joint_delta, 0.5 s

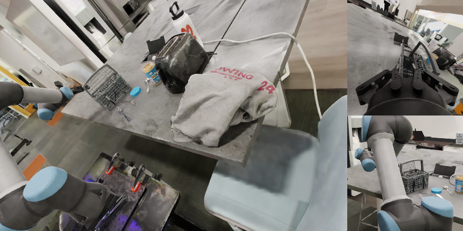R joints -125 -47 83 -141 -154 46, 491 553 169, 81 -42 -42, -24 -88 41, 35. Camera 134 -720 501, 39 70 -60, 47 -71 -52

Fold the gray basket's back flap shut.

R500487514596489810495
